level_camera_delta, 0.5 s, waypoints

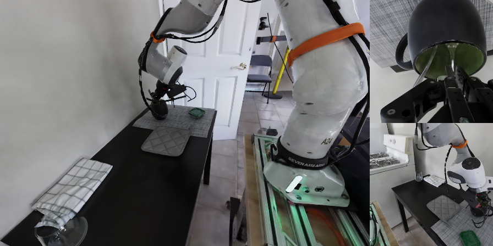R -190 360 820, -49 82 30, -56 -3 -83, 6. Camera 479, -2 54 84, 100 4 0

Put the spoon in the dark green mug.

R504497508504500500494
